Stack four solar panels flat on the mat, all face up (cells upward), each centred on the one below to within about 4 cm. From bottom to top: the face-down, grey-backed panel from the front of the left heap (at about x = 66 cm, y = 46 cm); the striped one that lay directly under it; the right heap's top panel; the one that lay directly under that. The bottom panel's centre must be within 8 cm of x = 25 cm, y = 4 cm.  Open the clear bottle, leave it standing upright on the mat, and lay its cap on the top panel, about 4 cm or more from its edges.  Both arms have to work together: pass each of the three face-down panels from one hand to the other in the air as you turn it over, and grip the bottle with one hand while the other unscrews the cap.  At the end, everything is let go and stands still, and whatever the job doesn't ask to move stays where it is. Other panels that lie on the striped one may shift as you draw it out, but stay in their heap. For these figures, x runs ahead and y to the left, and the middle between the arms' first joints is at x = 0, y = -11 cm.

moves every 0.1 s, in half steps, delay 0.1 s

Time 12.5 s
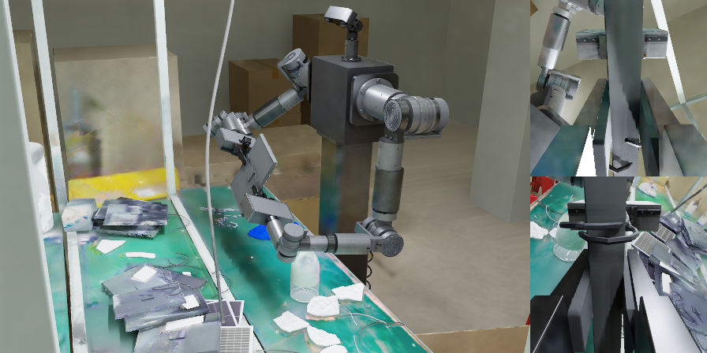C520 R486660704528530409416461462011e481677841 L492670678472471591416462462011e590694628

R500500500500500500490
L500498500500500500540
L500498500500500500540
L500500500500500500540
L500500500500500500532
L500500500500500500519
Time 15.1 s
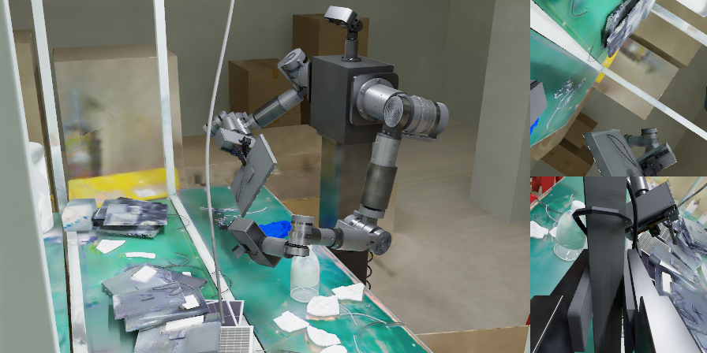C520 R486660704528530409416461462011e481677841 L472694627437529572447416487080e579689622

L502520310444470503500e466480484
L519514309448470498500e467480484
L533508323453474496500e467480484
L546506340458476492500e469480485
L555506356465478490500e472482488
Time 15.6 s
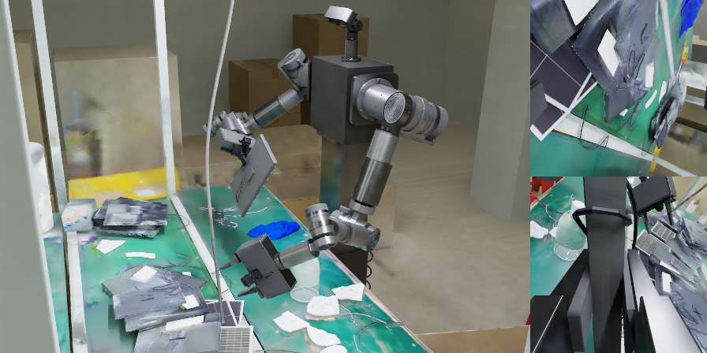C520 R486660704528530409416461462011e481677841 L476700582424555536447417516080e572685619

L558502378472480490500e474482489
L556500403478482490500e479486493
L548502426482486490500e483488494
L535500449487492493500e487490493
L521498469494496498500e491494495
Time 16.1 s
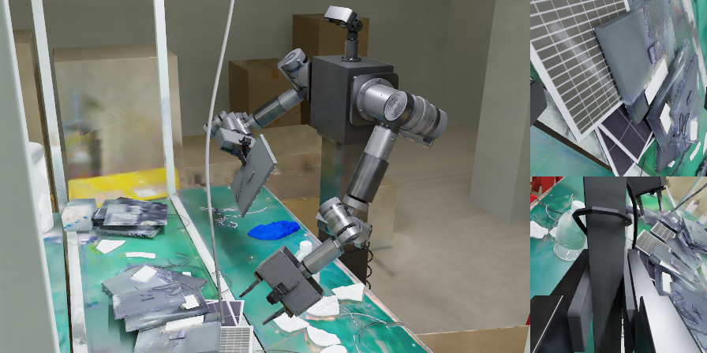C520 R486660704528530409416461462011e481677841 L491702550428569506435429527080e565681616

L508498488e496498499
hold
hold
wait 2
R501504498501500496490e501502498
R505518491507500486490e501502492
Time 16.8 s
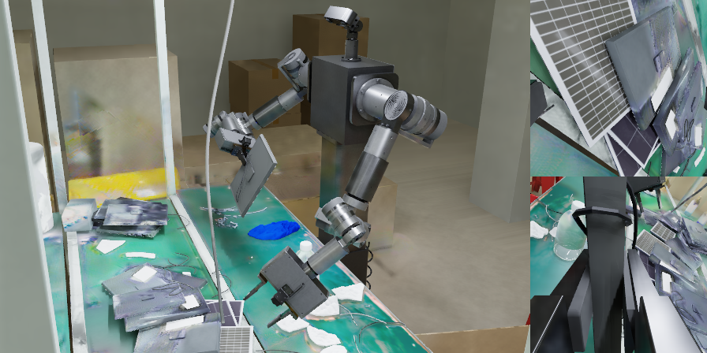C520 R486660704528530409416461462011e481677841 L493701548428569504434430527080e565680616

R510536484514502471490e502504482
R517552476518502460490e504506476
R523564472526502452490e505508468
R530578470533504444490e506508460
R535584468537504439490e507508456
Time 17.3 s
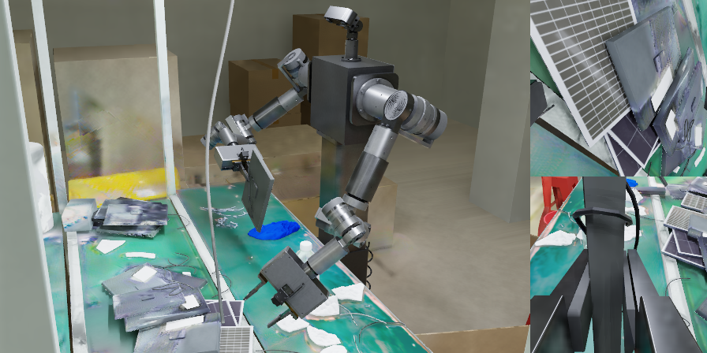C520 R489673699537535414408500461011e482678835 L493701548428569504434430527080e565680616

R543592469542504436490e507506451
R549594471545506438490e509506450
R554594474547508438490e511506451
R554592481549508441490e510504453
R554586485549508445490e511504451
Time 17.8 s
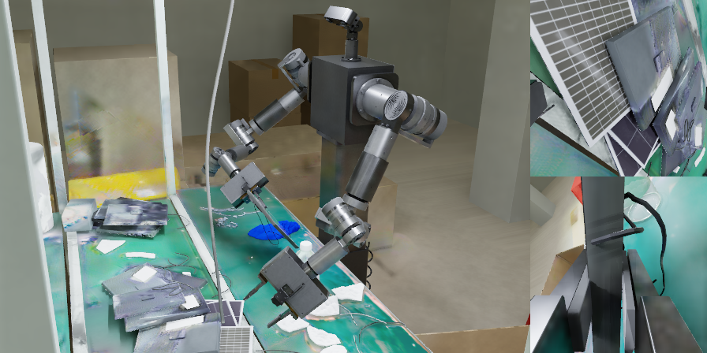C520 R501698693554541427426565482011e484680824 L493701548428569504434430527080e565680616

R548580490549510452490e512502453
R543570494544508458490e512502460
R539560497538506465490e511500464
R529548497533508473490e508500471
R524534498524506479490e506500477
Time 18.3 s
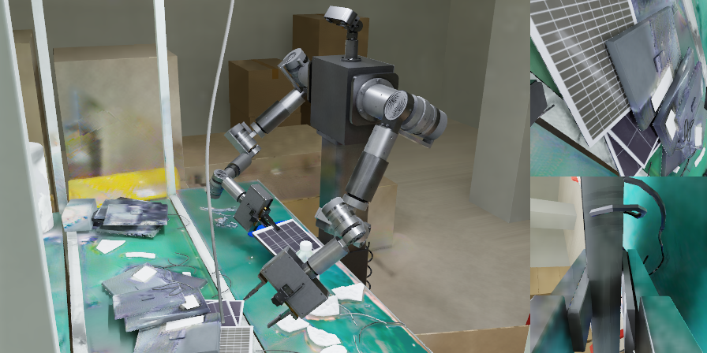C520 R512717691566544439459589520011e487680813 L493701548428569504434430527080e565680616

R513518498513502488490e503500486
R504508499e500500494
hold
hold
hold
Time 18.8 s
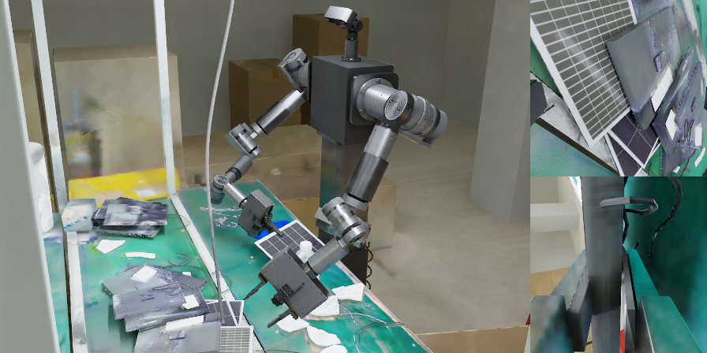C520 R514721691568544442467590529011e488680811 L493701548428569504434430527080e565680616

hold
R502508501
R502518501
R502512501501500503540
R503502499501500503540e514508496
R500500500500500500540e515508495
R503500499499502497531
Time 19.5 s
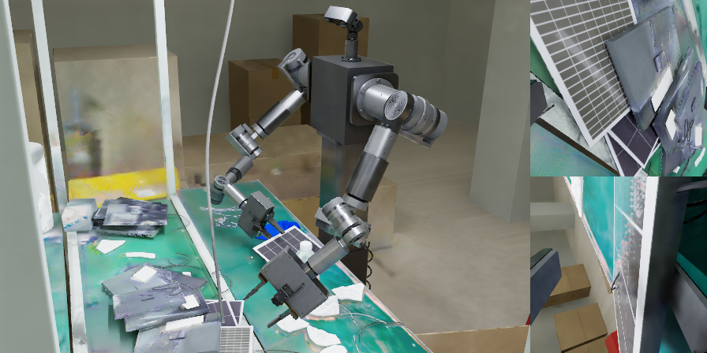C520 R514723691568545442465589529055e489681810 L493701548428569504434430527080e565680616

R502500501500500500518
R500502500
hold
hold
hold
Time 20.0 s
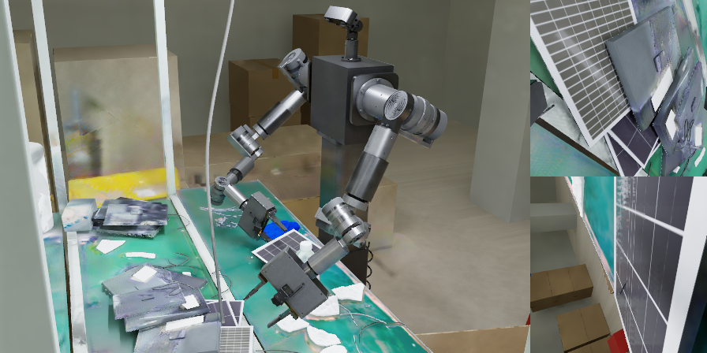C520 R514723691568545442466589529080e490681810 L493701548428569504434430527080e565680616

R494506506506500506500
R488512511512500515500
R483512511515500518500
R483512513515500518500e502500494
R485512512515500518500e512506489
R488504504510502514500
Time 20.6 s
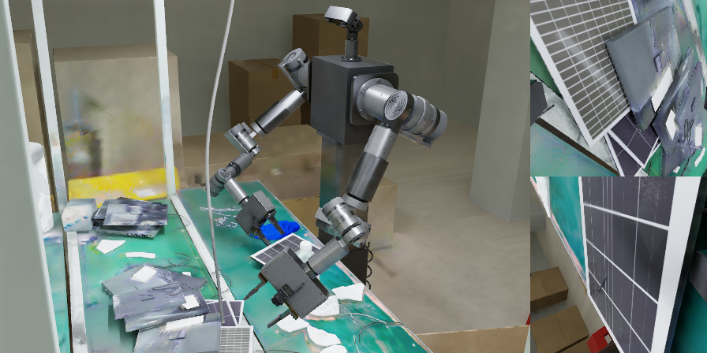C520 R510726694560561448454579540080e487679810 L493701548428569504434430527080e565680616

R494504504507498509500
R494490504
R494478504e517510495
R494474504e520512497
R496468499
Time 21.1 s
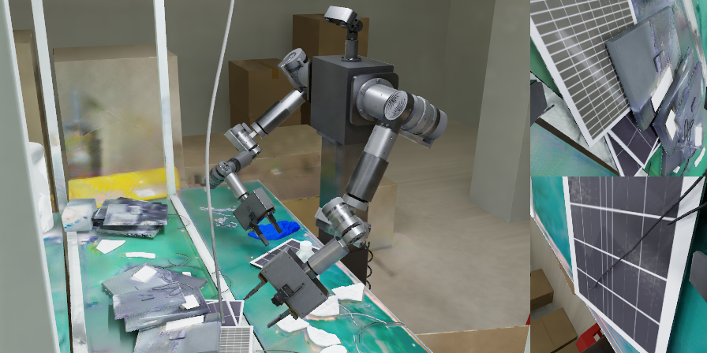C520 R508725696557567452449574543080e487679809 L493701548428569504434430527080e565680616

R495474502
R495474502
R496484501
R497496501
hold
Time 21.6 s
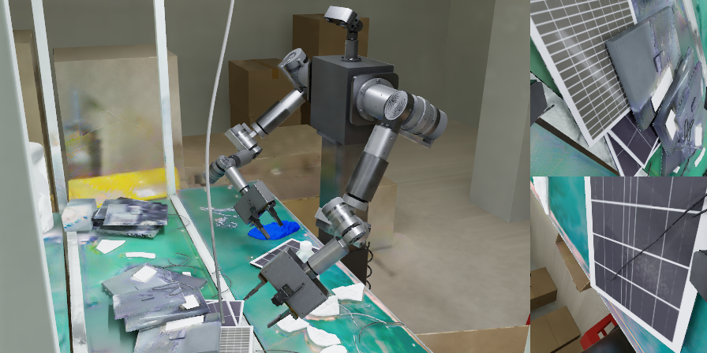C520 R509719696558566452450575543080e488679808 L493701548428569504434430527080e565680616

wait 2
R496502499497500503500e502504505
R488500498492500510500e507508509
R475500500486498521500e514512514
R462498499480496531500e520518520
R444496501478496539500e525522524
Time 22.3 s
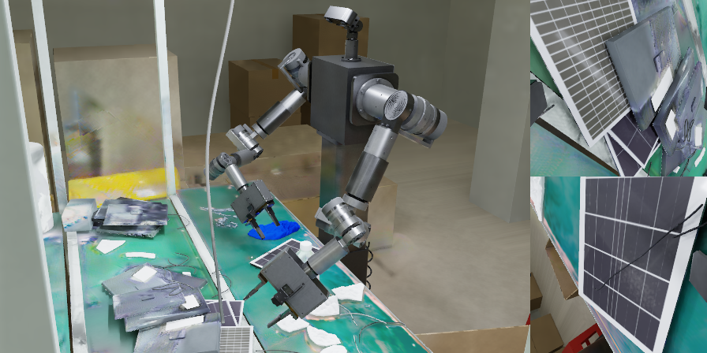C520 R504718695550569447440571536080e489681811 L493701548428569504434430527080e565680616

R426492506477496547500e530524528
R404488513476498555500e535526534
R381482525478502562500e538526541
R365476545485506567500e540526542
R349468567494508572500e542524543
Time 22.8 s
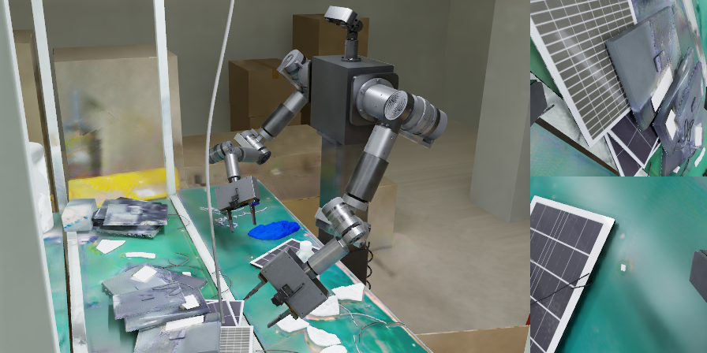C520 R478715699512573433409536522080e498687819 L493701548428569504434430527080e565680616

R341460588500512572500e542522543
R340452609506516572500e543520545
R348448630514518569500e542516544
R362446642520518562500e538514541
R383444645525520556500e533510537
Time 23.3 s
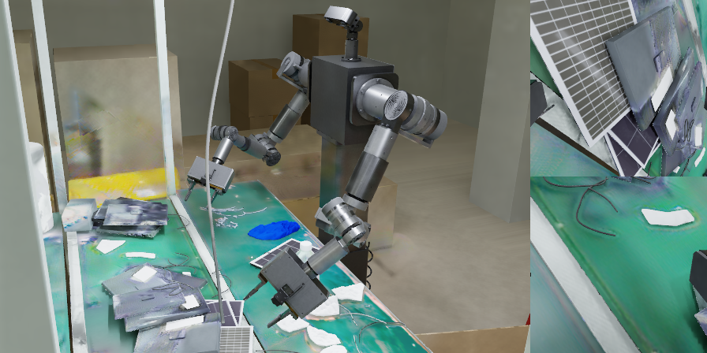C520 R435702726455566440411469532080e508692829 L493701548428569504434430527080e565680616

R407448637524518547500e531508532
R429452621523516538500e526506528
R451464595518514526500e518504521
R474478555510508514500e509502512
R493494519e505500504
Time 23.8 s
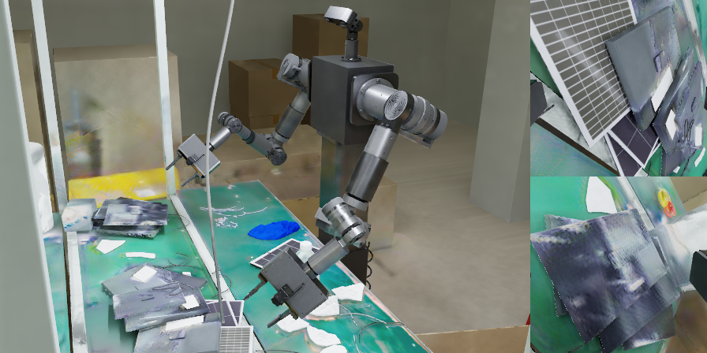C520 R415690756427555460432435534079e514694836 L493701548428569504434430527080e565680616

R499500504
hold
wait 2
L495512502503500503500e502504505
L485540507512498515500e512512515
L478572509523492530500e521520524
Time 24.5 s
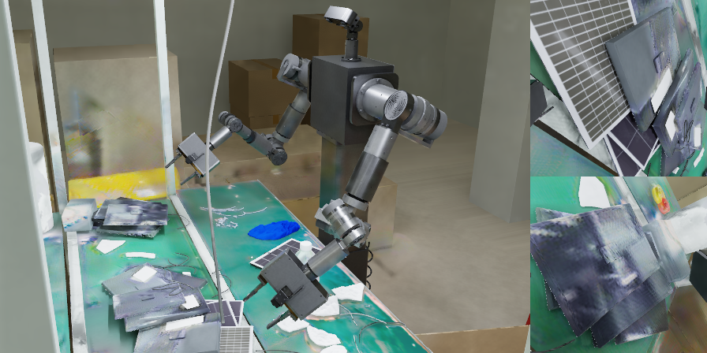C520 R414689758425554461434433534079e515694837 L492703547426567505436427525080e565681617

L483594507532484537500e528524533
L496594501532476537500e528524533
L508582494529474532500e525520530
L512558496519480517500e517512519
L507526498507492505500e507506509
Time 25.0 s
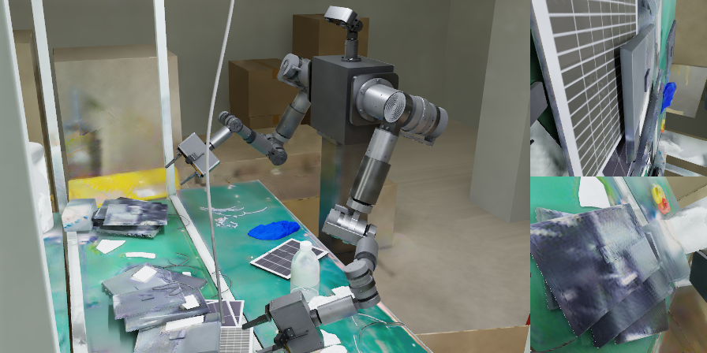C520 R414689758425554461434433534079e515694837 L490723547408540502460408497080e571686623

L501506503
hold
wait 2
L494504500
L489508502
L485510501
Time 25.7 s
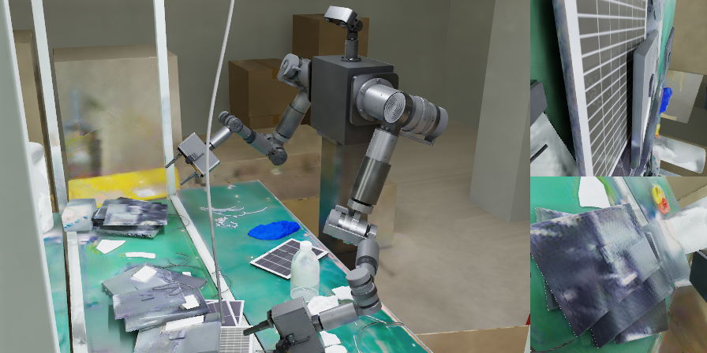C520 R414689758425554461434433534079e515694837 L490726547408538501462408494080e572686624

L485510501501500503500
L484506503
L483504500
L485502501
L487502502
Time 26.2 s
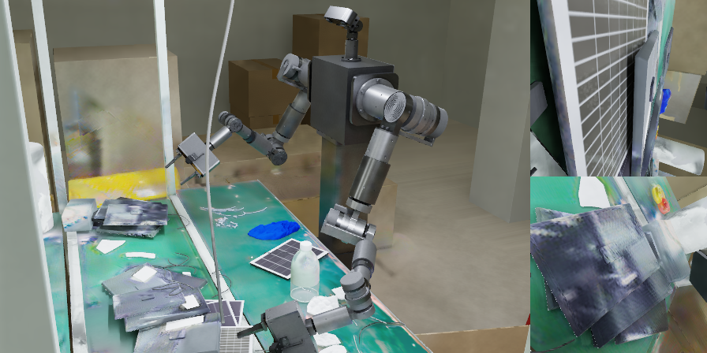C520 R414689758425554461434433534079e515694837 L485727547407537501463407493080e570685623

L487502502
L487502500
L489502500
L494502500
L493502502
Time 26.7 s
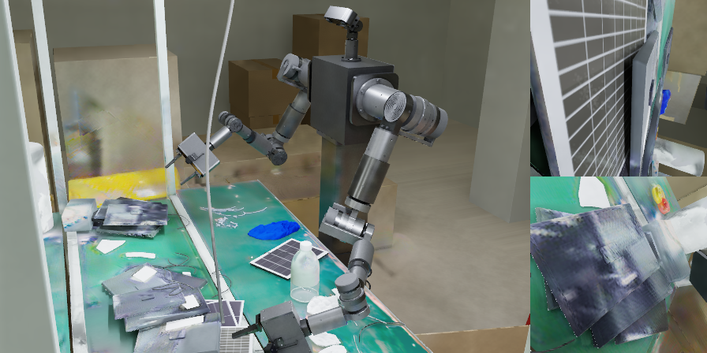C520 R414689758425554461434433534079e515694837 L483728547407537501463407493080e569685623

L491500501
L491500501
L491500501
L492500499
L494500500
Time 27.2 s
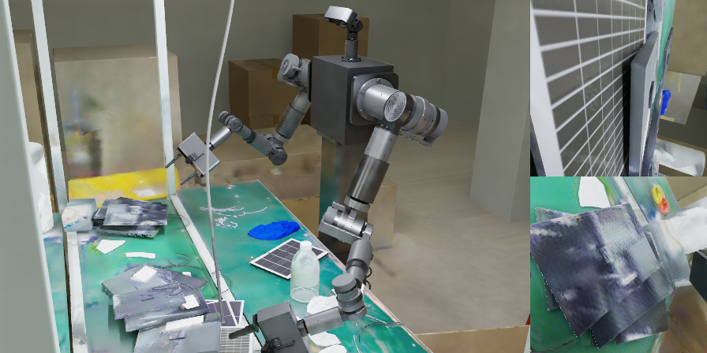C520 R414689758425554461434433534079e515694837 L481728547407537501463407493080e568684623

L494500500
L496500501
L501490503499500510490
L504480501500500519490
L504490499502500511460
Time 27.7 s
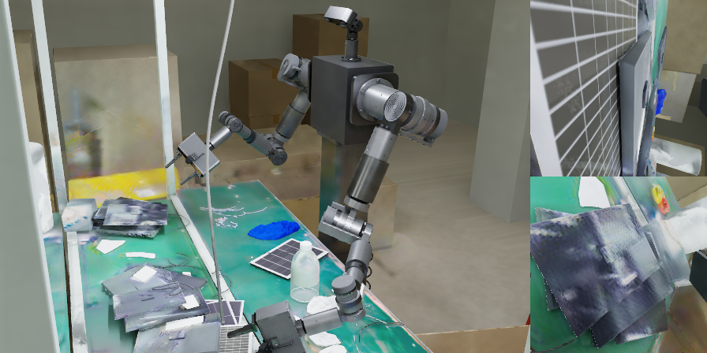C520 R414689758425554461434433534079e515694837 L479727547406534501466406495074e568684623

L503500499499500502460
L501500498500500500460
L500498500500500500463
L500498500500500500478
L500500500502500501490
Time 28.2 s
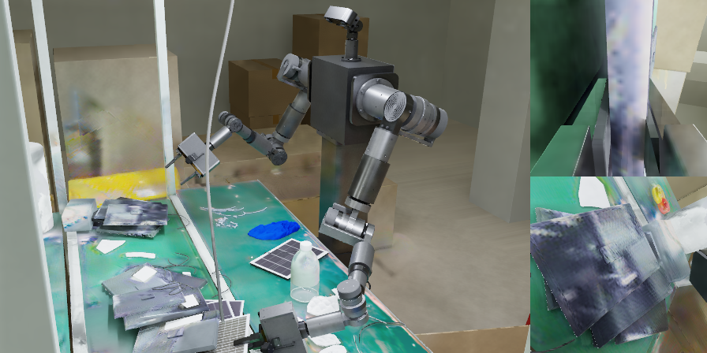C520 R414689758425554461434433534079e515694837 L480726547404529501471404494011e569684622

L500500500500500500490
L500500500500500500490
hold
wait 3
L511498500
L523496500
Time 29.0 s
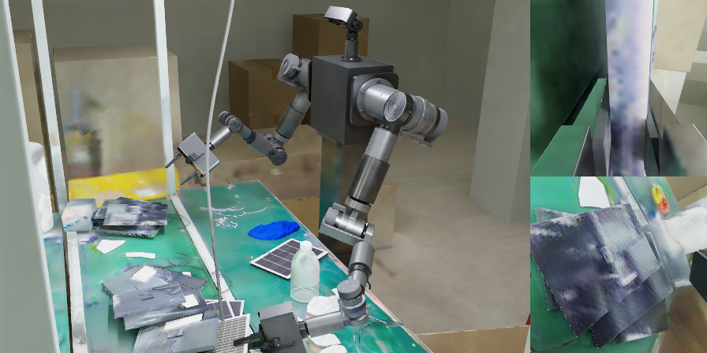C520 R414689758425554461434433534079e515694837 L480726547404529502471404494011e569685622

L528496499
L528496499
L528494499
L529496497
L529494497
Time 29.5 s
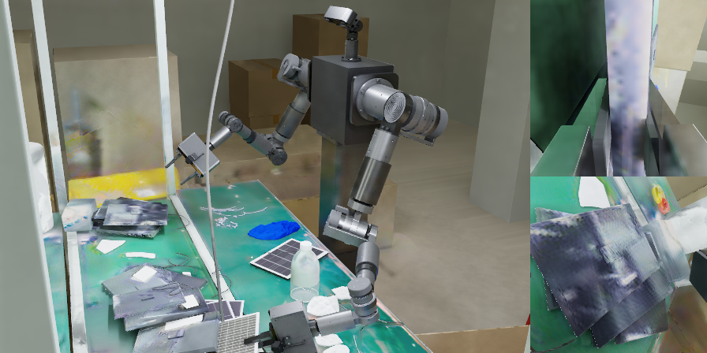C520 R414689758425554461434433534079e515694837 L487725548404529502471405494011e572686623

L527494497
L526494499
L529494497
L529494497
L529494497
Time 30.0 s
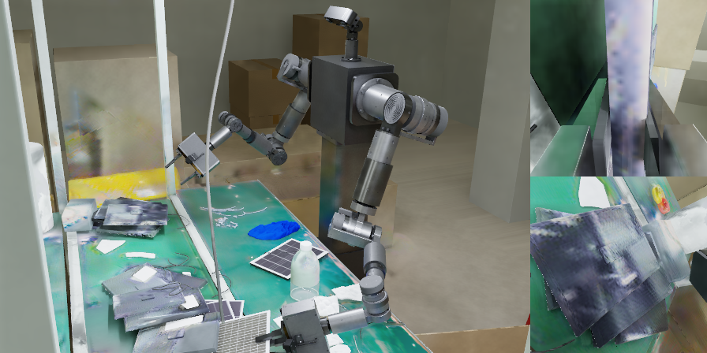C520 R414689758425554461434433534079e515694837 L494724548404529502471405494011e575687624

L528494499
L529494497
L529494497
L527494497
L516498497
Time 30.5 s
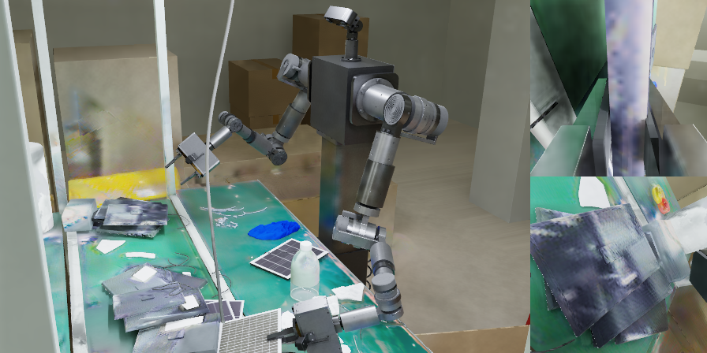C520 R414689758425554461434433534079e515694837 L502722547404529502471405493011e579689625

L513498498
L519496500
L518496498
L510486497
L503474499
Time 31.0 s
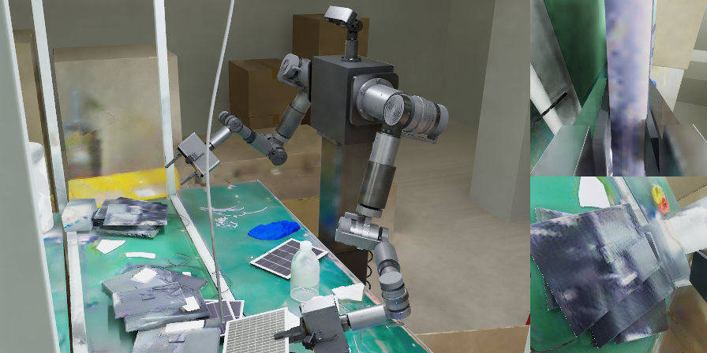C520 R414689758425554461434433534079e515694837 L506721547404529502471405493011e580689625

L500470500
L498470499
L499472497
L500472500
L500482500
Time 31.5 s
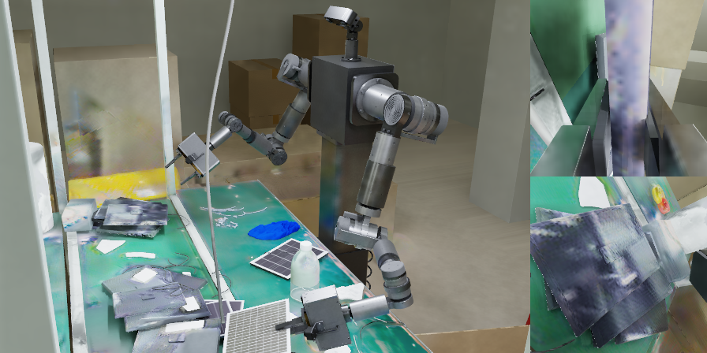C520 R414689758425554461434433534079e515694837 L506714547404529502471405493011e580689625

L498494499
hold
hold
L489496513499506502490e501500498
L461486550505522504490e505498487
L435476598509544505490e507496473
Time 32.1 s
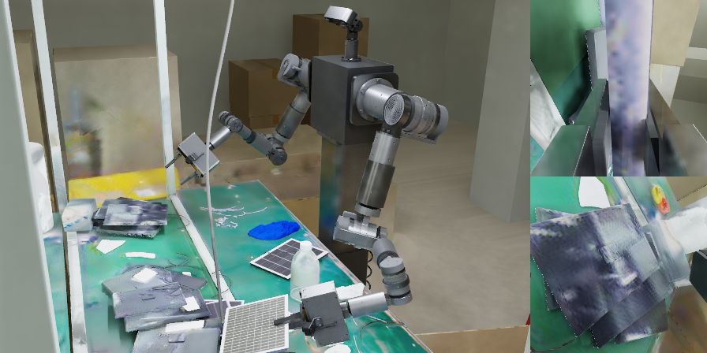C520 R414689758425554461434433534079e515694837 L504711550404528506472404494011e579689624

L435474636513558507490e511494464
L450476654515564505490e512492460
L474482658516566502490e511490457
L497490645516562497490e510490461
L512494610514548496490e507492469
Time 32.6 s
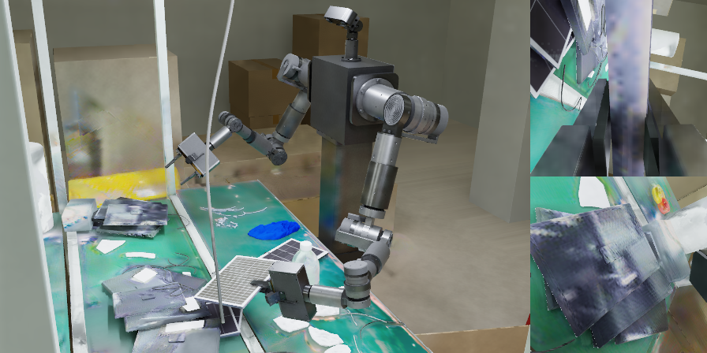C520 R414689758425554461434433534079e515694837 L491704588422519559473404495011e582687616

L513498564508528496490e505494480
L506502524503512499490e501498492
hold
hold
hold
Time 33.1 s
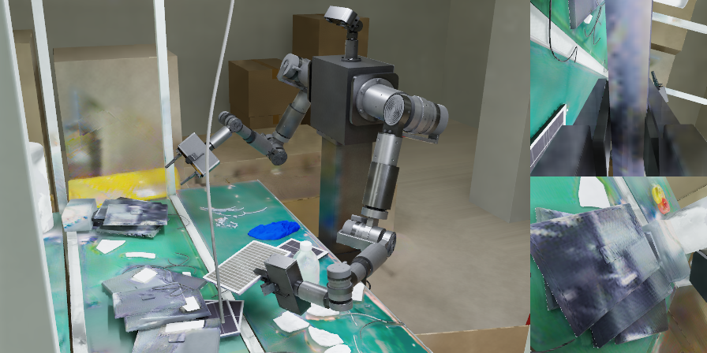C520 R414689758425554461434433534079e515694837 L493704600434516574471405494011e582686612

hold
L498498506e500500500
L491498518497506501490e496498499
L485498537495516502490e488494492
L477494558494524506490e483490488
L474494574493528508490e479490486
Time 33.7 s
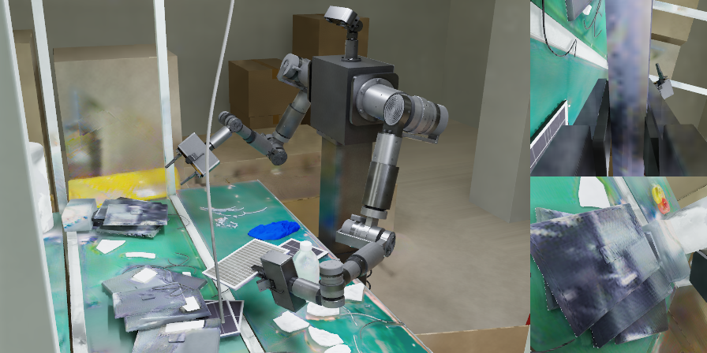C520 R414689758425554461434433534079e515694837 L491704604438517577471404498011e582686611

L475496589490534509490e475488487
L478498603490540509490e469484485
L484500611490542509490e466482484
L495504615488544511490e466480484
L508510615488546511490e463478485
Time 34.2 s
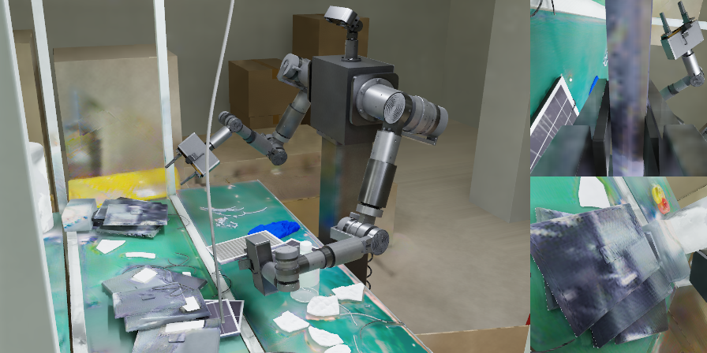C520 R414689758425554461434433534079e515694837 L485703632468520593484403516011e573681607

L520516617490548509490e459476485
L531520611491548507490e458476487
L542526602490548505490e457474489
L551530590490546505490e458474492
L557532578492544504490e462476495
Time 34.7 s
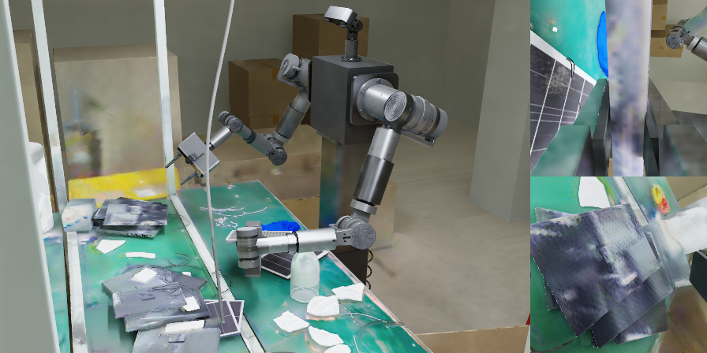C520 R414689758425554461434433534079e515694837 L493708661508528596502404528011e563676604

L558532563492540504490e465478496
L560534551491536501490e469480497
L558532540494532500490e473482499
L552530527494528500490e475482498
L543524517494522500490e482486498
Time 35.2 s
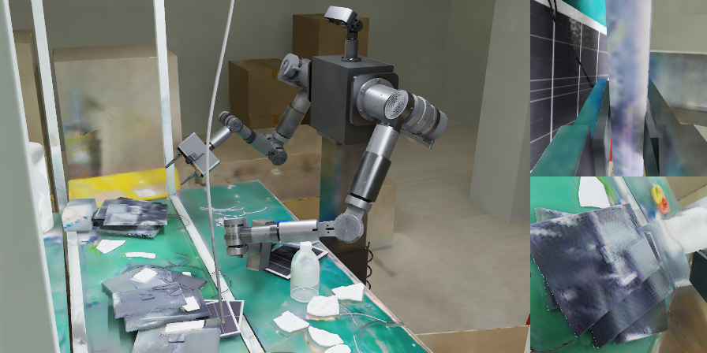C520 R414689758425554461434433534079e515694837 L509717676539534586514406531011e555670603

L532518511496516501490e487492500
L517510506498508499490e494496500
L508504501e498498499
hold
hold
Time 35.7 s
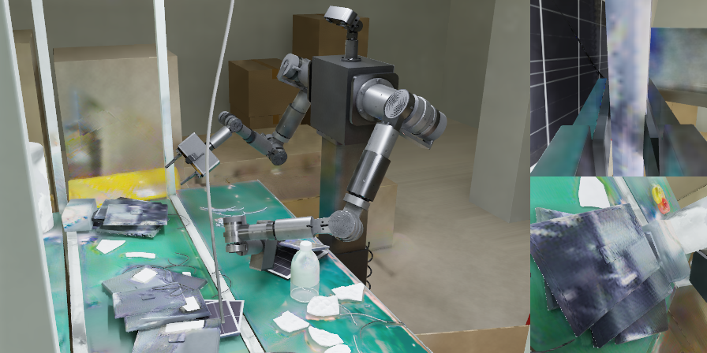C520 R414689758425554461434433534079e515694837 L514720678547536581516407532011e552669603

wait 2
L498510499
L497520501499502502490
L499514502499500502540
L499502502500500500540
L501500503500500500540
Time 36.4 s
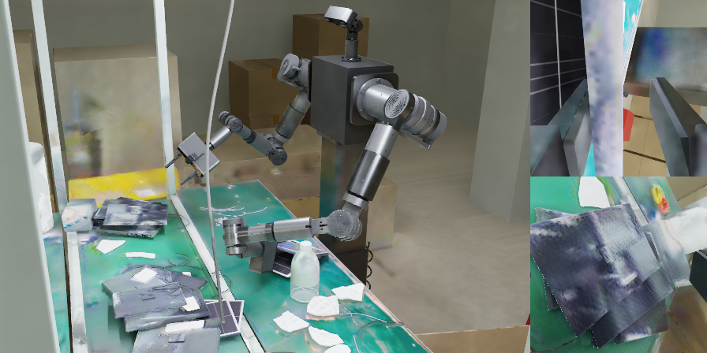C520 R414689758425554461434433534079e515694837 L514723678547536580518407532037e552669604

L499500502500500500532
L500500500500500500519
hold
hold
hold
